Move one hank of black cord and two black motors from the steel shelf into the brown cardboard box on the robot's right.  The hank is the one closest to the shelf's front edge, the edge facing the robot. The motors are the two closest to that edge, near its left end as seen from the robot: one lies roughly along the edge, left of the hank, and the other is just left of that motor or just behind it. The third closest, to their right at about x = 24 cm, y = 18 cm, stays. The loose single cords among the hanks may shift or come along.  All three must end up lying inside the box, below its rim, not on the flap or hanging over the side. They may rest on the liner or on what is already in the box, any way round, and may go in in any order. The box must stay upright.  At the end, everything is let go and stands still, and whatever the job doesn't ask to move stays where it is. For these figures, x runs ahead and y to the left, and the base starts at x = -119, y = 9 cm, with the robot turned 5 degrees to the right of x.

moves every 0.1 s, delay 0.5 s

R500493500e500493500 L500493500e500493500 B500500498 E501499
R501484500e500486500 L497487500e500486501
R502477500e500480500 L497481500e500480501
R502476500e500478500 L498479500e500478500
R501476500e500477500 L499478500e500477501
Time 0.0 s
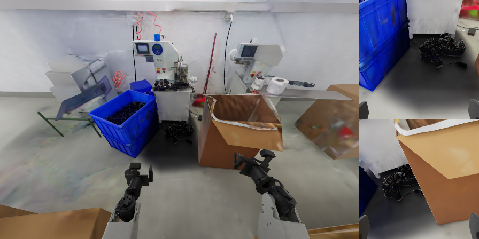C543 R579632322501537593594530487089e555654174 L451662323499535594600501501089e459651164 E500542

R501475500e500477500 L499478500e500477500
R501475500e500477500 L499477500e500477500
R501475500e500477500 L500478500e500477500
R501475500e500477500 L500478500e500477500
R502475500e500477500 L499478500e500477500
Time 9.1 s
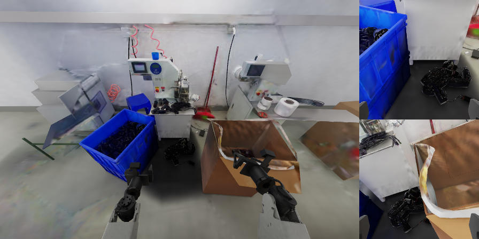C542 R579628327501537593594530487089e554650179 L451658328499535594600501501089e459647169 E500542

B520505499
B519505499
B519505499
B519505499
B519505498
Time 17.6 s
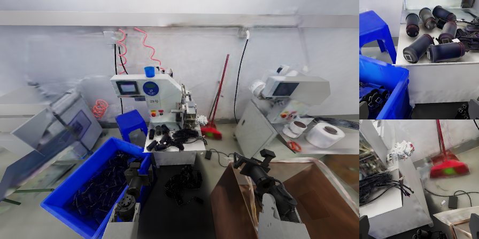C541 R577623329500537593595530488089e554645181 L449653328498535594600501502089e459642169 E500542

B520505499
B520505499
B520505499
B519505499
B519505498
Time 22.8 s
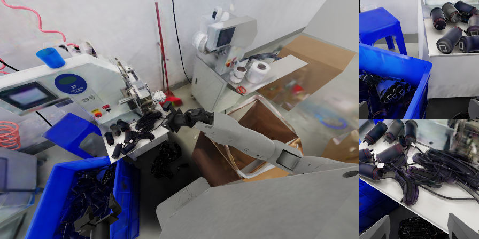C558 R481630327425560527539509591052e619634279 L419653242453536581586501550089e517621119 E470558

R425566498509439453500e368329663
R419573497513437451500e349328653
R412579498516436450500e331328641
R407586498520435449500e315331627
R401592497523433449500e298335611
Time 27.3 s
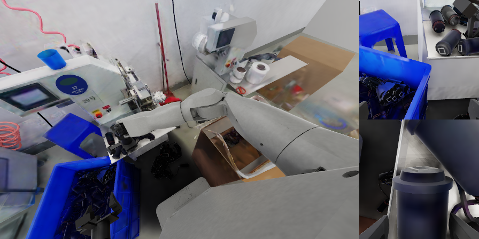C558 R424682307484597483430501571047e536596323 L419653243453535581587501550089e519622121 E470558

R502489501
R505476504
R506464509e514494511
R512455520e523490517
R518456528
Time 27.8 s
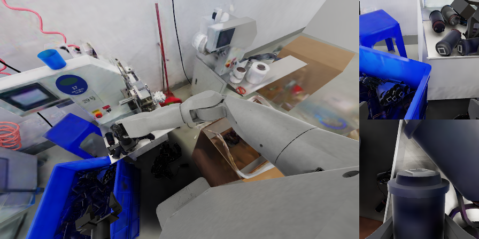C558 R424682307484597484430500571040e536597323 L419653243453535581587501550089e519622121 E470558

R525466528
R525470528
R518478523
R512483516
R505491510e509501503
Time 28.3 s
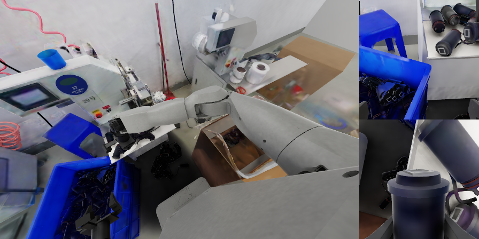C558 R426668307484597483429501570040e541594326 L419653243453535581587501550089e519622121 E470558

R501495504e504504500
R498498501
hold
hold
hold
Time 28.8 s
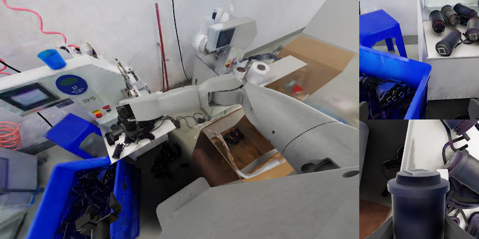C558 R437658318485598484430501571040e551587334 L419653243453535581587501550089e519622121 E470558

hold
hold
R503500502
R506500502
R517500504501501502490
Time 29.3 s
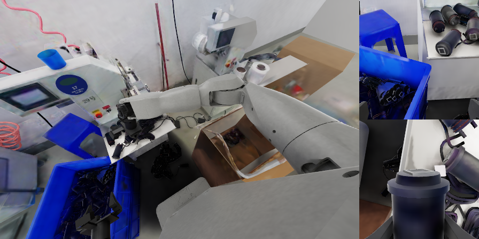C558 R437656318485598484430500571040e553587334 L419653243453535581587501550089e519622121 E470558

R526500507
R543500514502502502490
R553500517503502502490
R564498518504502503490
R570498519504503503490e578500502
R574497520504503504490e583498497
R581497519504503504490e590494492
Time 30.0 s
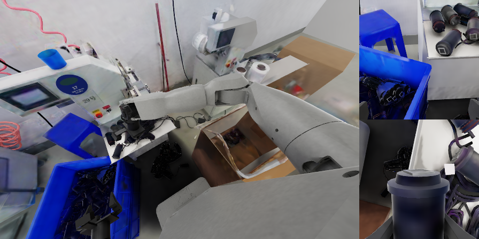C558 R442654317482597485429498570040e560587335 L419653243453535581587501550089e519622121 E470558

R588497519505503504490e596489487
R593495521505502505490e603484481
R599495522506503506490e608479473
R605494522506503506490e613474465
R612495522507503506490e618469455
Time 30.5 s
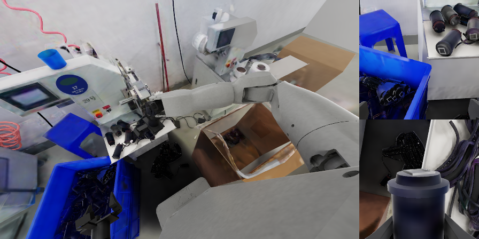C558 R467653323477597490431491572040e587586337 L419653243453535581587501550089e519622121 E470558

R620495522507503507490e623463445
R619495521508503507490e619459440
R607495518507503506490e605461442
R607496517507503506490e600457438
R595496514506503505490e587460442
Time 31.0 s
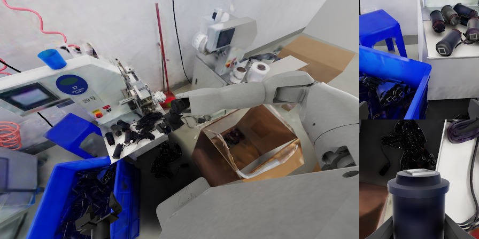C558 R492651328472596495433484572040e614582332 L419653243453535581587501550089e519622121 E470558

R596497513507503505490e583456439
R584498511506503504490e570460445
R585499511506503505490e566457442
R572499509505503504490e553462450
R578501510503503502490e549459448
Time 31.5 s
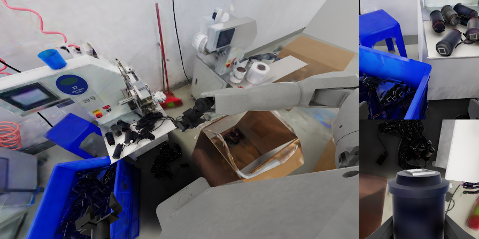C558 R516650333467594501435477573040e638574320 L419653243453535581587501550089e519622121 E470558

R561502507502503501490e535469460
R567503508501504499490e532467459
R571505509500505497490
R575510508499505496490
R576516505498505495490
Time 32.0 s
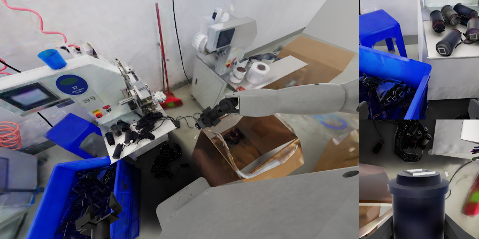C558 R539649337461592507439468572040e658562305 L419653243453535581587501550089e519622121 E470558

R573516505498506496490
R569522501498506495490
R568527500498507495490e505479486
R559539498497507495490e500489498
R557552496497507495490
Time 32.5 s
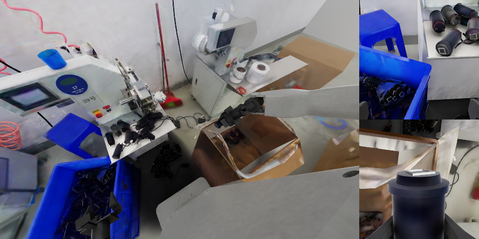C558 R570651340463593509442469575040e671548287 L419653243453535581587501550089e519622121 E470558

R549566494496506495490
R534571493495503497490
R509569496496500500490
R498569499497500501490
R493570498497500501490
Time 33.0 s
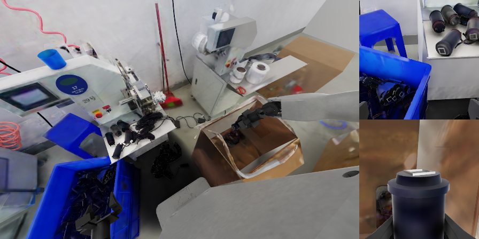C558 R600662341471595511448475581040e675540279 L419653243453535581587501550089e519622121 E470558

R488570498497500502490
R487572496496500501490
R487574494496500501490e474563514
R485577496497501501490e472568509
R484586494497501502490e466576505
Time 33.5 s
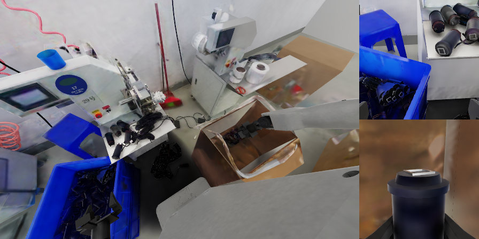C558 R613694340475597507451481585040e670553289 L419653243453535581587501550089e519622121 E470558

R491595492496501500490e461582502
R492598488495501499490e457583499
R485592486496500501490e454580496
R483585491e453576494
R486577495e453570492
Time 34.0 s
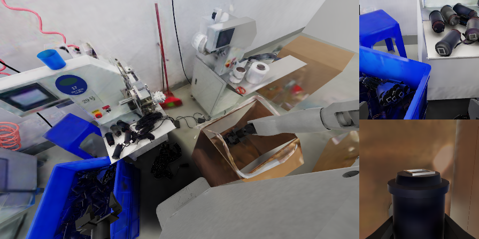C558 R606719341473596504451483585040e660574298 L419653243453535581587501550089e519622121 E470558

R489570497e453564490
R491555497e460551491
R492543494e468539491
R493524495e481523495
R495509497
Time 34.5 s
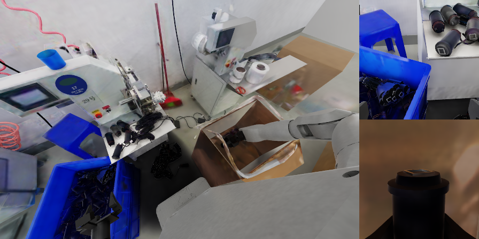C558 R606747340474597501452486586040e648598298 L419653243453535581587501550089e519622121 E470558

hold
R507500504
R505500504
R504500503
R502501501
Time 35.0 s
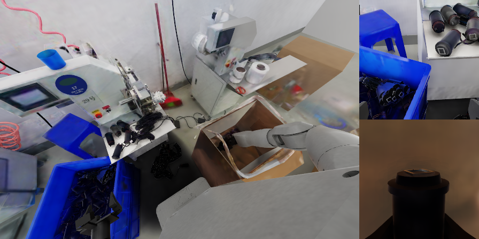C558 R600766338473596499451487586040e634615295 L419653243453535581587501550089e519622121 E470558

R502501501
hold
hold
hold
hold
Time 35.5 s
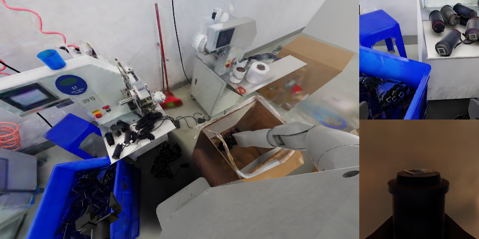C558 R601766338473596500451486586040e634615295 L419653243453535581587501550089e519622121 E470558

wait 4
R499502500500500500523
R499502500500500500523
R500502499500500500522
R499502499499500500505
hold
hold
R499502499
R499494499
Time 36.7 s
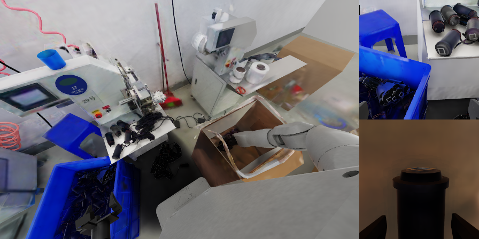C558 R602766338473596500452486586060e635615295 L419653243453535581587501550089e519622121 E470558

R501487498
R505471499
R508475504
R510466506
R510457506
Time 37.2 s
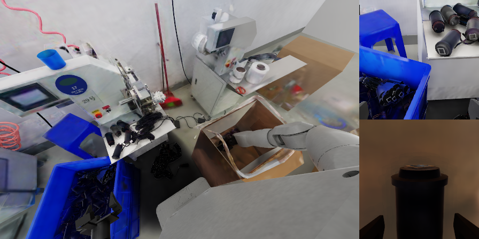C558 R602766338473596500452486586062e635614296 L419653243453535581587501550089e519622121 E470558

R502458500501500501500
R511455506
R511465504
R509458504502500499500
R508465505
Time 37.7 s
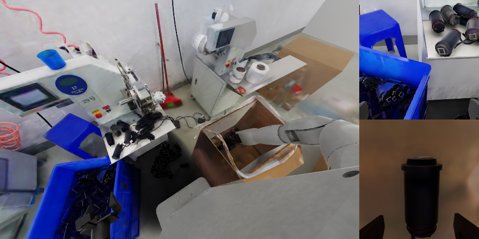C558 R603753337473596499451487586062e644603297 L419653243453535581587501550089e519622121 E470558

R504456502
R508465504
R511456505502500499500
R511466505
R508456502502500500500
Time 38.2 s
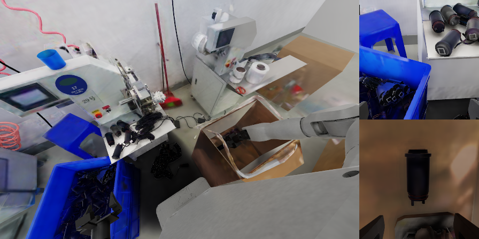C558 R606734337474597501451486586062e656586297 L419653243453535581587501550089e519622121 E470558

R509466504
R505456501
R506465503501500499500
R506455504502500499500
R506466504
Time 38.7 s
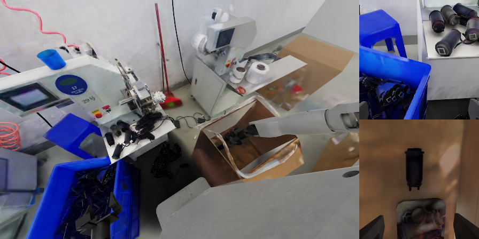C558 R609715337474597503451484586062e664570295 L419653243453535581587501550089e519622121 E470558

R498454502502499500500
R500466503
R496454503503500500500e504462492
R500468503e502472496
R485453497502496501500e502464493
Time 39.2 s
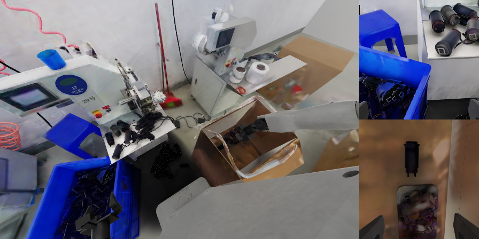C558 R611696337475597505450483585062e669555291 L419653243453535581587501550089e519622121 E470558

R475443491501492502500
R462445497501489503500
R446451505503488505500
R433465504504488506500
R425479496502488506500
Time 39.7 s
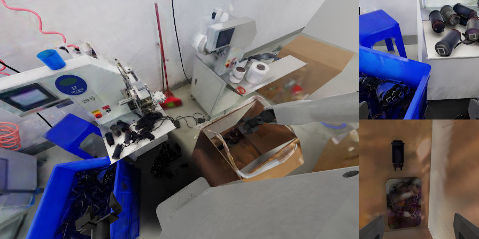C558 R607677341474596509449478583062e671542288 L419653243453535581587501550089e519622121 E470558

R421489492501489505500
R422493491501490505500
R447495494501494504500
R454499492500495503500
R468500495500496501500
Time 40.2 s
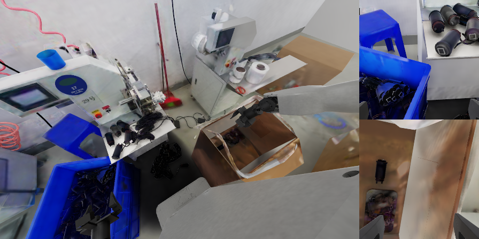C558 R585653341467594507437473572062e671534287 L419653243453535581587501550089e519622121 E470558

R458499495501495502500
R460499494501496502500
R458500493500495500500
R461500492500494499500
R456499494501494499500
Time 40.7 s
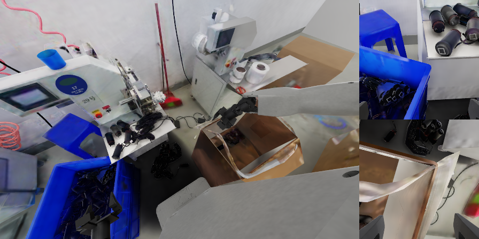C558 R558651337462593503429470564062e667552295 L419653243453535581587501550089e519622121 E470558

R457500493500495499500e473548513
R455501493500495499500e469550513
R458504491500495499500
R458511483498494497500
R456503488499494499500
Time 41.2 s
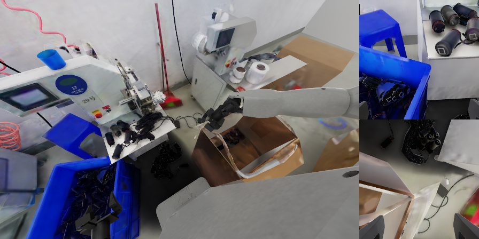C558 R541651334464593500424470557062e659568302 L419653243453535581587501550089e519622121 E470558

R453498494501495500500
R459499494501496499500
R457503491500495499500
R460503490499495499500
R455502491500495499500
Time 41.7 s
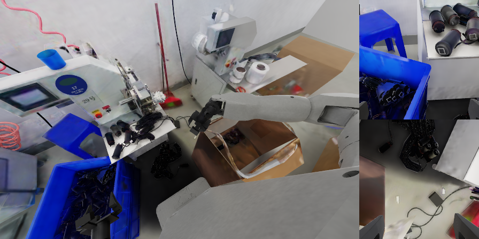C558 R522653330468595496417474550062e645588309 L419653243453535581587501550089e519622121 E470558

R460501492501496499500
R455502490500496499500e453525506
R461503490500496499500e458521504
R445506486500494498500
R431506483500492497500
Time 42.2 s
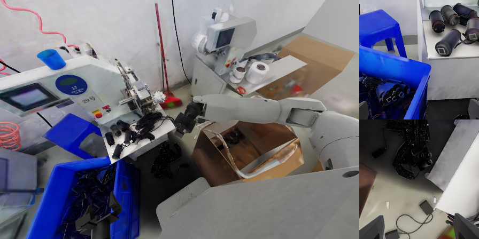C558 R503653327471596495413476543062e626601315 L419653243453535581587501550089e519622121 E470558

R417506480500491497500e409517509
R407505477500490497500e399512506
R400506474501489496500e391507502
R393507472501488495500e382501498
R385508470501487494500e373495492
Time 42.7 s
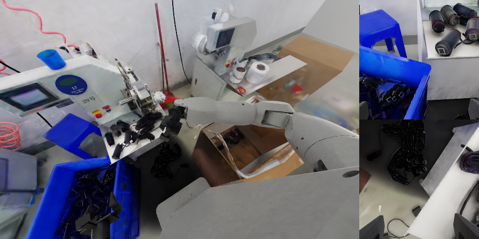C558 R485656323475597493409480537062e606609319 L419653243453535581587501550089e519622121 E470558

R378508467501486494500e365488484
R373508466501486494500e360482477
R370508464501485493500e355476468
R378507464501486493500e363473464
R386506465502487494500e371470461
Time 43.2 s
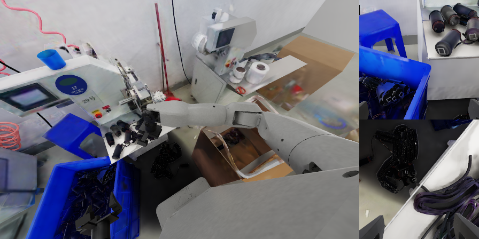C558 R458659318480598490406484528062e577613320 L419653243453535581587501550089e519622121 E470558

R403504468501489495500e391471464
R419501472501490496500e410473469
R439499477501493497500e431478475
R457496483501495499500e453484482
R475495489501497500500e474491489
